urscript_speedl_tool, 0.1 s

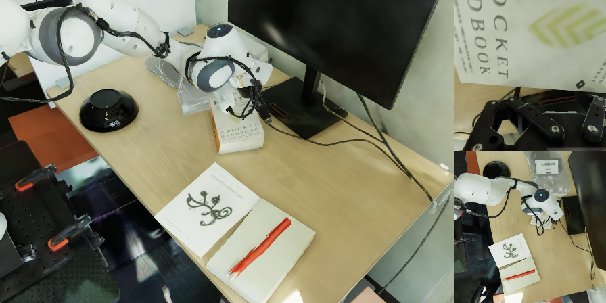R 119 822 941, 39 92 8, -28 3 96, 86. Camera 861, 0 73 69, 100 0 0

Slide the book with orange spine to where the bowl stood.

speedl(in_tool([0.000, 0.000, 0.000, 0.00, 0.00, 0.00]), a=5)
rq_move(4)
